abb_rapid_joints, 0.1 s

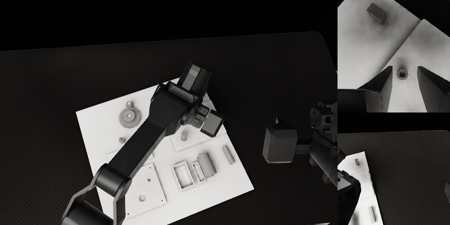R joints 0 69 75 -45 0 1, 348 -247 290, 78 1 -63, 0 -100 -1, 86. L joints -33 139 121 -44 0 0, 487 -68 54, 39 -25 -88, -54 -84 0, 25. Camera 152 4 779, 42 -1 -91, -3 -100 0
T_ROB_R: MoveAbsJ [0.3,68.8,74.5,-44.9,-0.4,0.7], vmax, fine, tool0;
T_ROB_R: g_MoveTo 86.0;
T_ROB_L: MoveAbsJ [-33.1,138.9,120.8,-44.3,0.2,-0.4], vmax, fine, tool0;
T_ROB_L: g_MoveTo 25.3;

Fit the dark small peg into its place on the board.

T_ROB_L: MoveAbsJ [-33.0,138.9,119.1,-42.4,0.1,-0.2], vmax, fine, tool0;
T_ROB_L: g_MoveTo 25.0;
